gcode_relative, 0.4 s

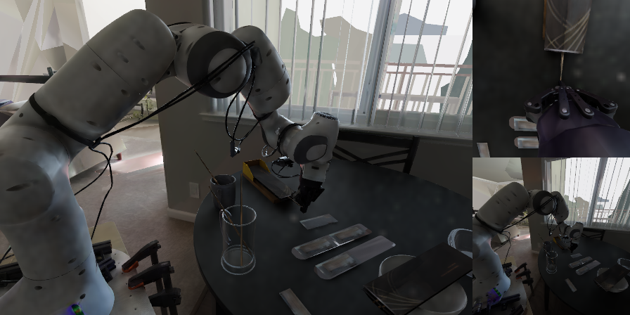R 694 29 28, 1 13 -99, 100 -9 0, 0. Camera 52 -504 562, 51 76 -39, 83 -56 1

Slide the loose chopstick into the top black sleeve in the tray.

G91 G1 X-0.2 Y0.0 Z-0.1 A0.0 B0.0 C0.0 S0.0
